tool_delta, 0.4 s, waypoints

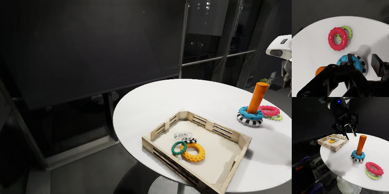R 513 236 458, 42 83 36, -10 44 -89, 37. Camera 444, -2 47 88, 100 4 0

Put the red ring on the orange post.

R512466602458478452501
